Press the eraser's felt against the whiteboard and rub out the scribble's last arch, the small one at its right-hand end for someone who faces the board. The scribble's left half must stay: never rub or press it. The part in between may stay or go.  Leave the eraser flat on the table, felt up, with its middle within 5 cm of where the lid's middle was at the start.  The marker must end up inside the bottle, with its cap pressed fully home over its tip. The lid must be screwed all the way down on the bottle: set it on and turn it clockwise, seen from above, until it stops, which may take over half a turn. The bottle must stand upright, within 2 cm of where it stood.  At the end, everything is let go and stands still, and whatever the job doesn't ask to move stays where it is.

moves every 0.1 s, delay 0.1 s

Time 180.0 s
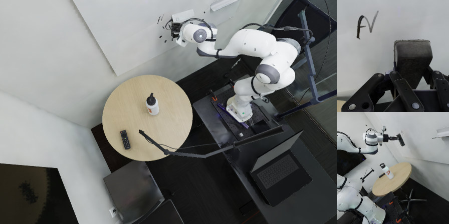C573 R518733472471561573594505534044e627667360

R507530455467545495490
R503537453465549500490
R500547451465554506490
R498553449467558510490
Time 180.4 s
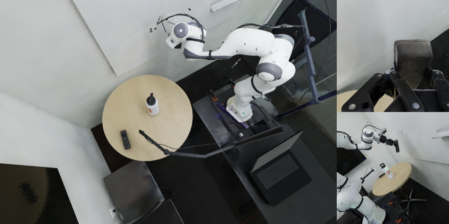C573 R523742457504582556599504486044e625668366

R497559446472561512490
R498562441477564512490
R499563436485565510490
R502561434491566506490
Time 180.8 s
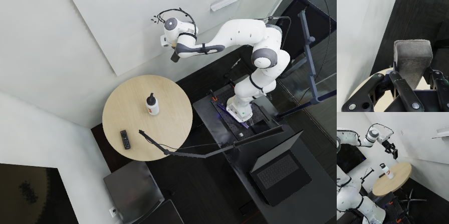C573 R522761440516596522571504430044e620670382

R505562433497565499490
R506563434500565494490
R506564436501563487490
R505565438499563482490
